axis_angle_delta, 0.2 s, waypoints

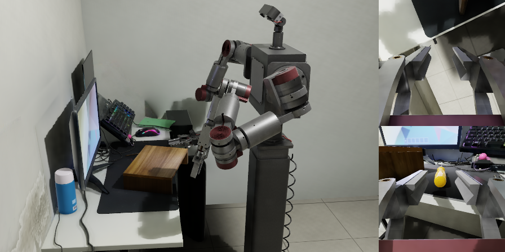R 393 -209 33, 95 30 -7, 30 -95 0, 42. L 338 325 133, 30 5 -95, -40 -90 -18, 34. Camera 520 1773 856, -10 -93 -34, -99 11 0

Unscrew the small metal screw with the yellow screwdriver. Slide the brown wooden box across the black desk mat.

right position: 0.1 0.2 -0.5; rotation: 0.31 -0.94 0.16 0.2; gripper: 4.1
left position: 0.2 -1.3 -0.3; rotation: 0.23 -0.48 -0.84 2.8; gripper: 3.4
